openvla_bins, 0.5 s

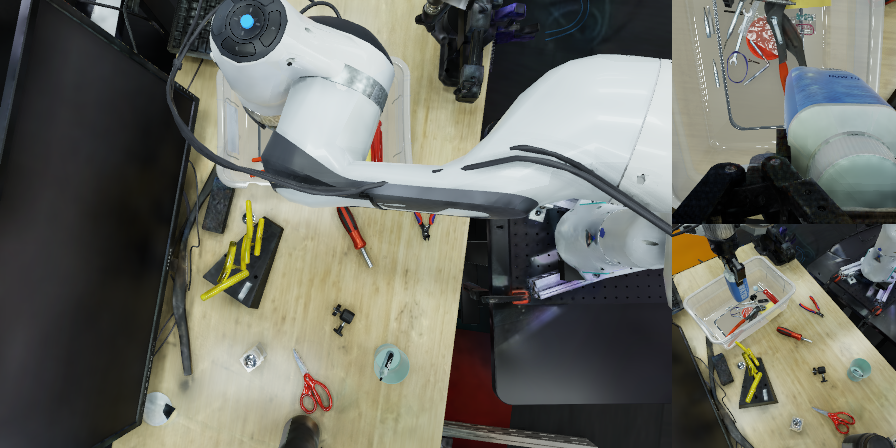R -74 -157 722, 1 4 100, -7 100 -4, 59. Camera 1029, -1 -5 -100

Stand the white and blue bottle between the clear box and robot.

234 148 127 128 127 103 54
